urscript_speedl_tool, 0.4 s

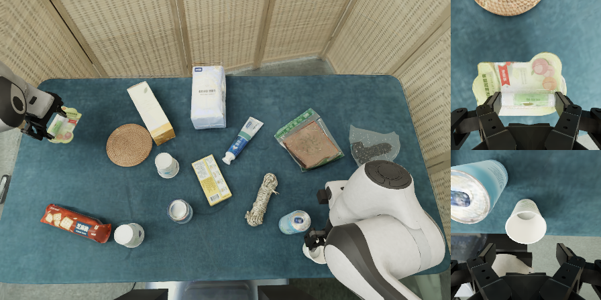R 277 729 -4, 2 94 -35, 100 0 5, 80. L -520 776 355, 0 100 0, -31 0 -95, 68. Camera 876, 1 94 33, 100 -2 0

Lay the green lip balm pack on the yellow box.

speedl(in_tool([0.000, 0.000, 0.000, 0.00, 0.00, 0.00]), a=5) # right
rq_move(15) # right
speedl(in_tool([0.002, 0.001, 0.001, 0.00, 0.00, 0.00]), a=5) # left
rq_move(172) # left
